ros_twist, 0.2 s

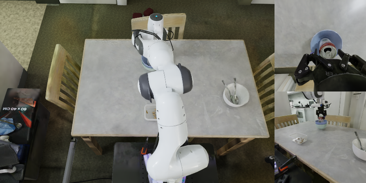R 732 75 125, 1 0 -100, 8 100 0, 88. Camera -151 159 1333, 45 1 -89, 1 -100 -1

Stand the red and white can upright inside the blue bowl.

twist: {linear: {x: -0.001, y: 0.000, z: 0.052}, angular: {x: 0.00, y: 0.00, z: 0.00}}
gripper: {position: 0.088}
